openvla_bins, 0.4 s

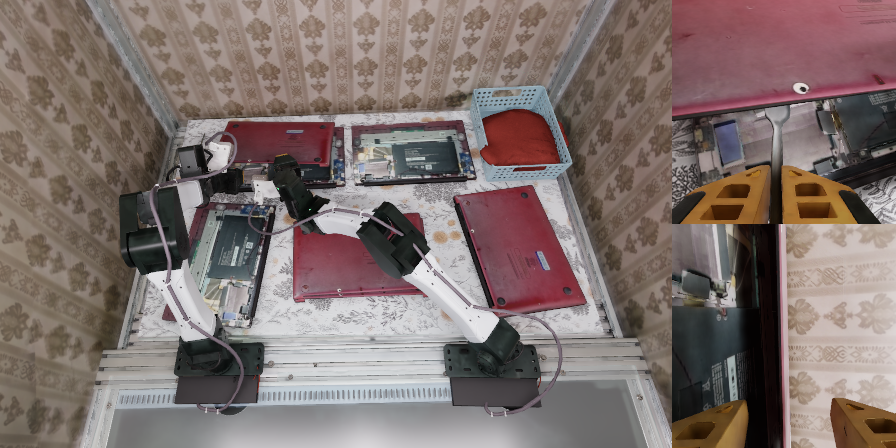R -147 -161 1137, -31 -67 67, -3 -70 -71, 40. L -274 -135 1138, 32 -28 90, 95 13 -30, 5. Camera 976, -5 -49 -87

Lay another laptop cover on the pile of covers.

123 118 138 128 128 128 111 128 128 128 128 128 128 0
